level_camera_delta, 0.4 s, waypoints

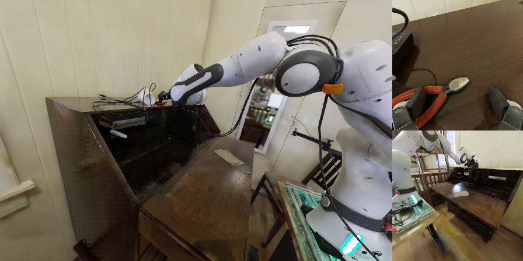R -182 120 828, -54 59 60, 75 2 66, 88. Camera 385, 5 32 94, 99 -17 0

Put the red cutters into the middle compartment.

R482500502504499502488
